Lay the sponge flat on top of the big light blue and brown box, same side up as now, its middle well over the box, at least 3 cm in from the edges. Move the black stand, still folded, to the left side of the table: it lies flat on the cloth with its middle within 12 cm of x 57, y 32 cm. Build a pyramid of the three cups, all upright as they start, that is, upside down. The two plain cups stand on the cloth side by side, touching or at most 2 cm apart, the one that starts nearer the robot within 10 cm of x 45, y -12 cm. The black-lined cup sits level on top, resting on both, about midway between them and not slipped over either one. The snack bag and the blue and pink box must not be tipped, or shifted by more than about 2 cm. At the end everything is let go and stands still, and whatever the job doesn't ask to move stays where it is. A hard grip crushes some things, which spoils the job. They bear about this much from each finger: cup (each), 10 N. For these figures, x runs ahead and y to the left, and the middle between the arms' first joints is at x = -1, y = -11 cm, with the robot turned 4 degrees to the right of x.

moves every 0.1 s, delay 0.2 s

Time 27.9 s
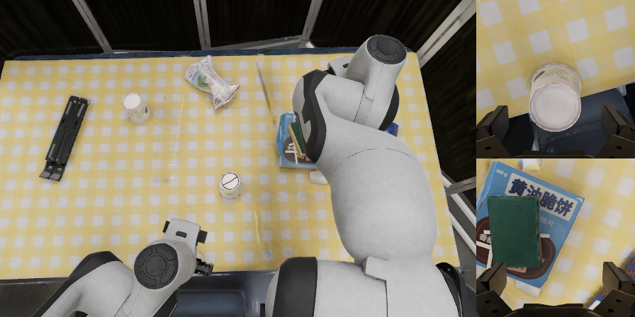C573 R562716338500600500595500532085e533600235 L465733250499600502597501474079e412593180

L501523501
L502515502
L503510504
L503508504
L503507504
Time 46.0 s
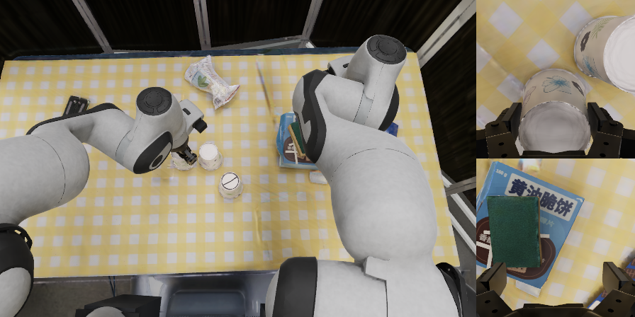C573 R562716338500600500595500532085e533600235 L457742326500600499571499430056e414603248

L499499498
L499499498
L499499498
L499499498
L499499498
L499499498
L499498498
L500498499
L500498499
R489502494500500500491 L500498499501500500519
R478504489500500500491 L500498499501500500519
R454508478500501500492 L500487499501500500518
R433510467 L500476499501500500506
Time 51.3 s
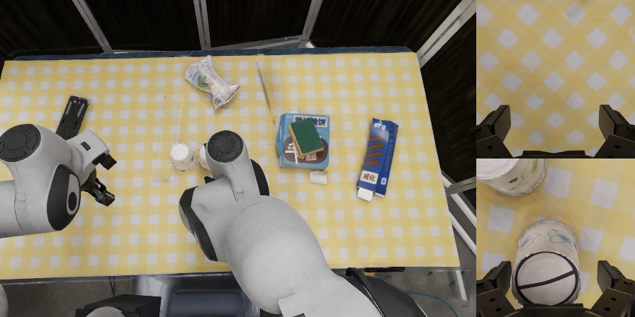C573 R494742303502600501597498526076e519597226 L412715295500600500571500430076e420590194

R493499502499499503500
R493499502499499503500
R493499502499499503500
R494500502499500502481
R496500502499500501481
R498501501499500501483
R499502500
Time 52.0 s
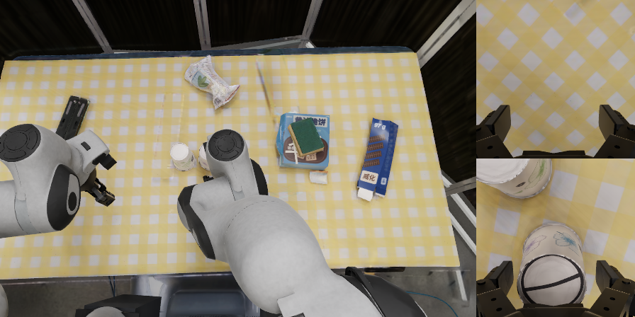C573 R493741303500600501597500526059e519597226 L412715295500600500571500430076e420590194

R500506499
R501509499
R501502499
R501496499
R501481499
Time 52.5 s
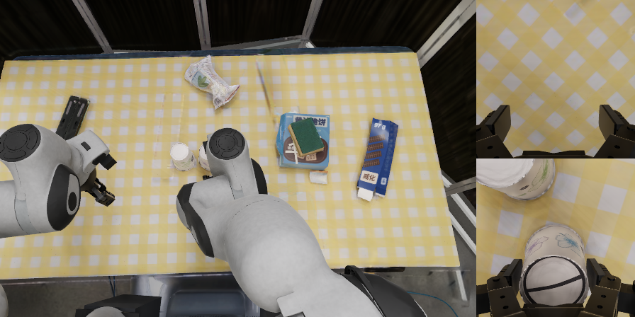C573 R492741304499600500596501526057e519597226 L412715295500600500571500430076e420590194

R501466499
R501457499
R503452498
R505462496
R507474495502501498500
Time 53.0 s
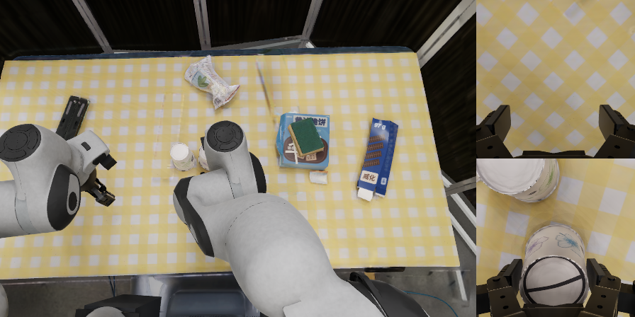C573 R491734305498600498596502527057e521596224 L412715295500600499571499430076e420590194

R508486494502502497500
R509493494501502497500
R509496493501502497500
R509496493501502497500
R507496494501502497500
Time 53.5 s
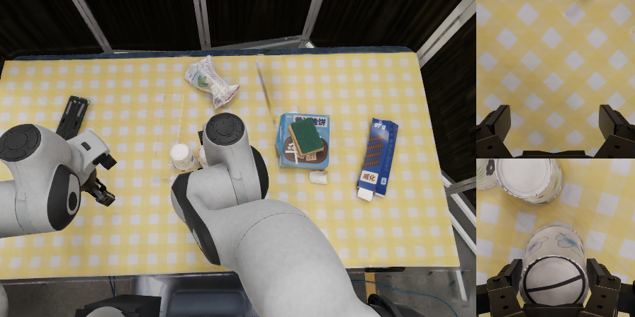C573 R491729305498600499596503528057e524594219 L412715295500600499571499430076e420590194

R505495494
R502495496
R500496497
R499498499
hold
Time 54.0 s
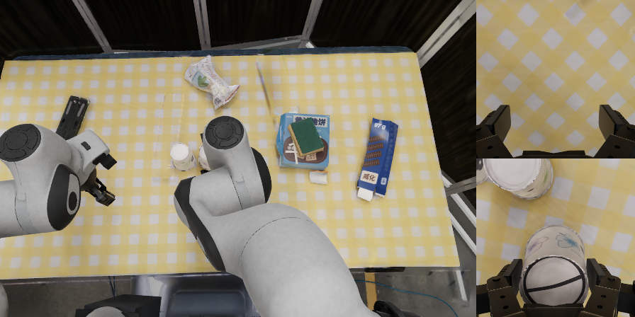C573 R493728304500600500597500526057e525593218 L412715295500600500571499430076e420590194

R498502500
R499502501
R500502501
R500502502
R500502502
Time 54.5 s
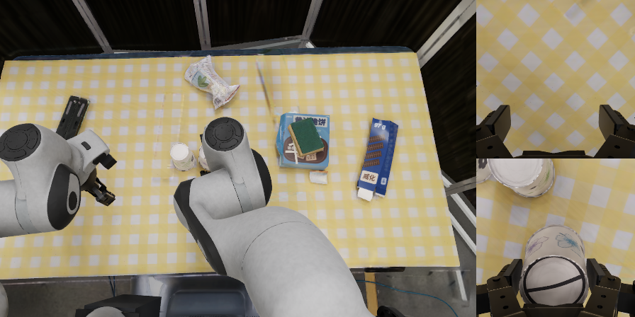C573 R493727303500600500597500526057e525592216 L412715295500600500571499430076e420590194

R500502502
R500502502
R500502502
R499489503
R498476504
R485456515
R472438525
R453439540
R438450551
R435479552
R436509552
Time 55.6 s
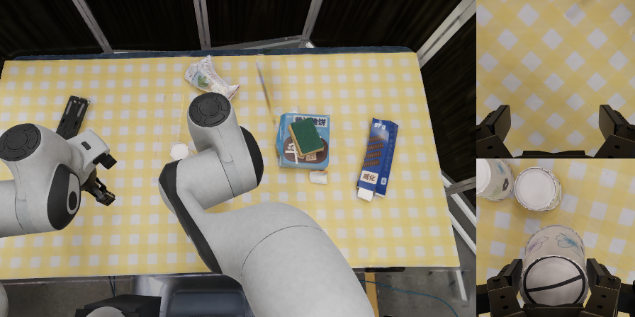C573 R484710312500600500597500526057e524593217 L412715295500600500571499430076e420590194

R453535540
R468549528497500501500
R480544517497501502500
R486532510498501504500
R488514506499501505500
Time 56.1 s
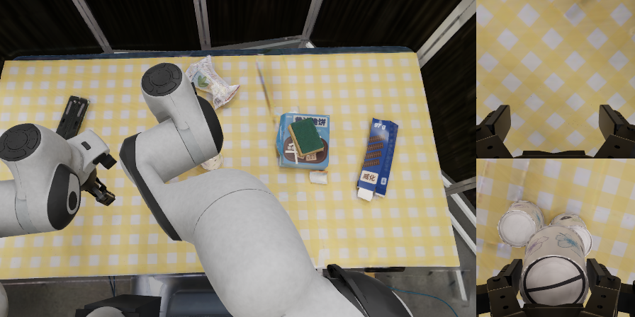C573 R470716324504600501596496527057e515598227 L412715295500600500571499430076e420590194

R489502504500501505500
R489500503500501505500
R490500502499501505500
R490500502499501505500
R490500502499501505500
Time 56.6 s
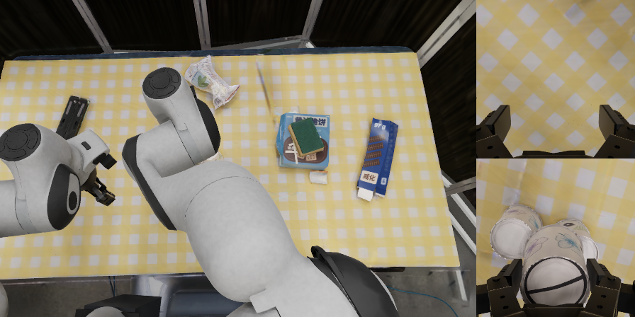C573 R469720325504600500596496527057e512601230 L412715295500600500571499430076e420590194

R492500503500500504500
R495501503
R498501502
R499502502
R500502501
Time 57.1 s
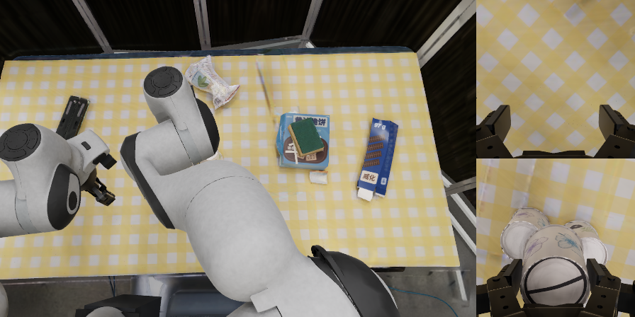C573 R467720325500600500597500525057e513601231 L412715295500600500571499430076e420590194

hold
hold
hold
hold
hold
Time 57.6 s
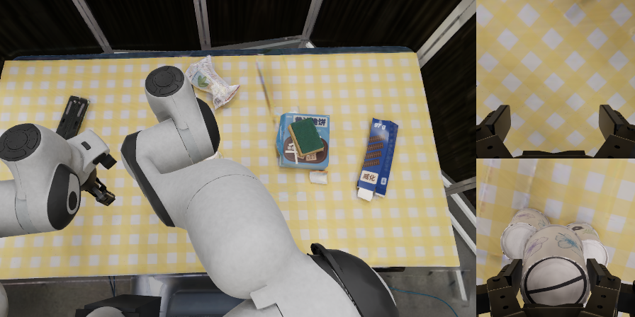C573 R467720325500600500597500526057e513601231 L412715295500600500571499430076e420590194

R500500500500500500519
R500499500500500500519
R500490500500500500518
R500480500500500500506
R504462499
R509447496
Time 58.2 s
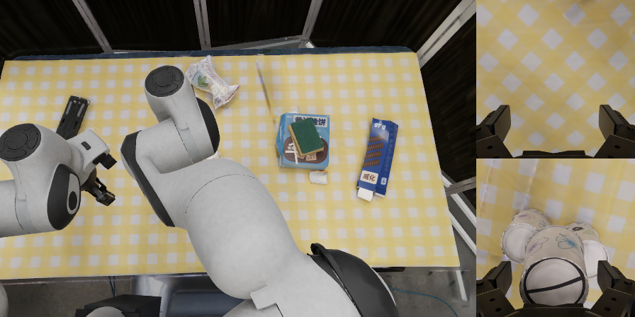C573 R466719326500600501597500526076e513600230 L412715295500600500571499430076e420590194

R530442494
R549444492
R570458491
R584473489
R582486486
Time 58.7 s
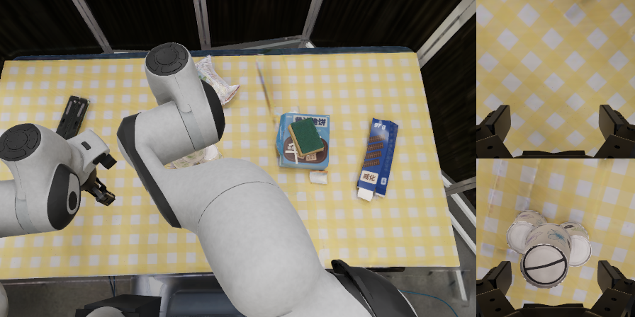C573 R473703328498600500596502526076e518597226 L412715295500600500571499430076e420590194

R575493484
R556496483
R541496484500499497500
R525496486500499497500
R515496487500499497500
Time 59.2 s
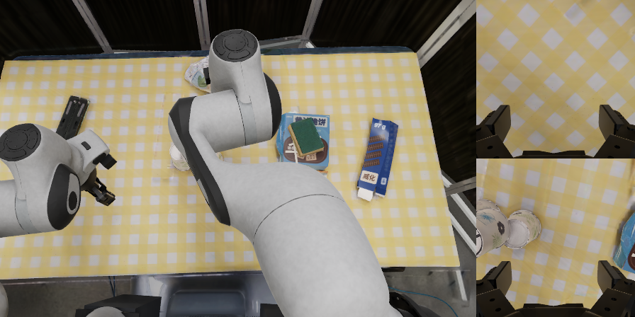C573 R498700328497600499597503525076e526594221 L412715295500600500571499430076e420590194

R511496488500499497500
R510496488500499497500
R510496488500499497500
R510496488500499497500
R509496489
R506496491
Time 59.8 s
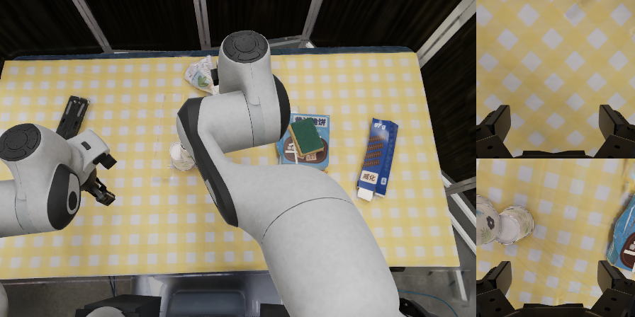C573 R500700327498600499596502526076e527593219 L412715295500600500571499430076e420590194

R503496495
R500498498
hold
R498502502
R499502502
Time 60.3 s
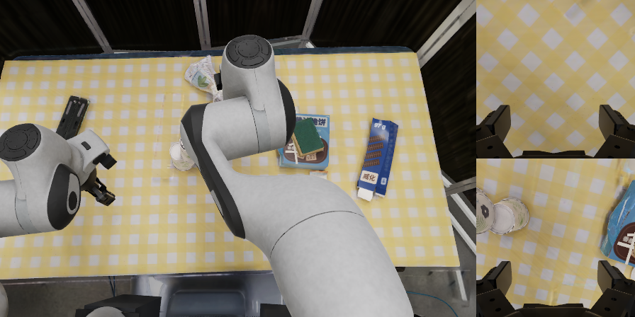C573 R502698325499600499596501527076e529592217 L412715295500600500571499430076e420590194

R500502503
R500502503
R500502503
R500502503
R499502503
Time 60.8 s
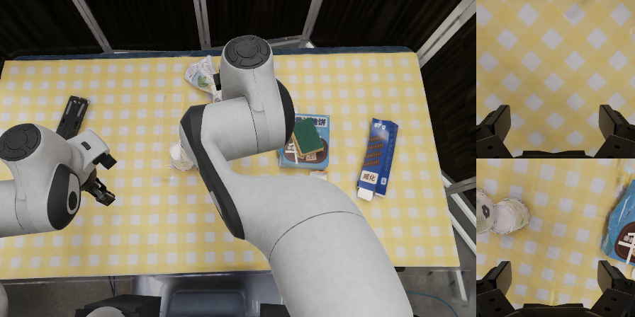C573 R502698324499600499596501526076e529592216 L412715295500600499571499430076e420590194

R499502503
R499502503
R499501503
R499500503
R499499503
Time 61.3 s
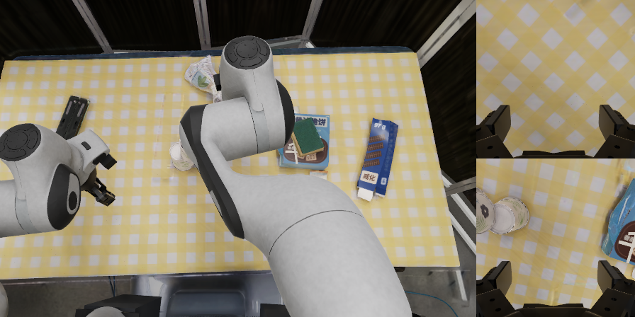C573 R502699324500600499597501526076e529592217 L412715295500600499571499430076e420590194

R499498503
R499499502
hold
hold
hold
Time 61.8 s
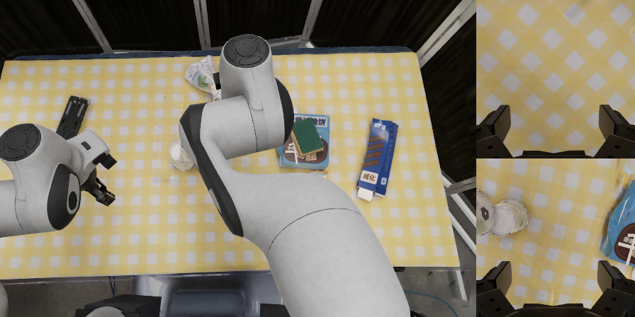C573 R502699325500600499596500526076e528592217 L412715295500600499571499430076e420590194

hold
hold
hold
hold
hold
